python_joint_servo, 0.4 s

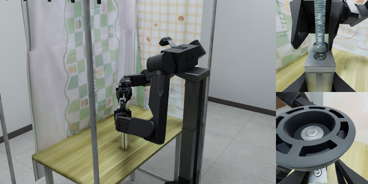R joints -50 5 71 -78 -54 56 30, 285 183 321, -46 80 -39, 87 50 0, 44. L joints -22 -37 -1 105 24 -45 15, 272 186 266, 55 -83 0, -83 -55 0, 30. Camera -742 1464 979, 54 -77 -34, -82 -58 0
right.servo_j([-0.880, 0.089, 1.234, -1.355, -0.937, 0.978, 0.515])
right.gripper.move(0.044)
left.servo_j([-0.380, -0.644, -0.018, 1.826, 0.413, -0.788, 0.260])
left.gripper.move(0.030)

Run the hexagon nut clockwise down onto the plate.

right.servo_j([-0.938, 0.028, 1.261, -1.214, -0.930, 1.170, 0.447])
left.gripper.move(0.000)
